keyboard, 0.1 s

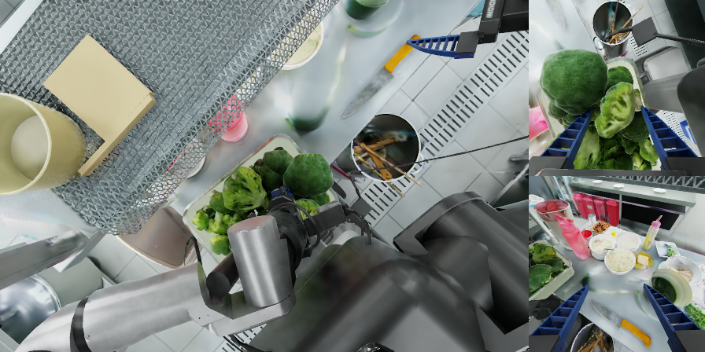R 280 463 275, -79 59 18, 22 0 98, 102. L 79 604 -101, 30 95 10, 40 -3 -91, 86. Camera 752, 1 100 -2, 100 -1 0

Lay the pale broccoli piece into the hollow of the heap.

L> x1
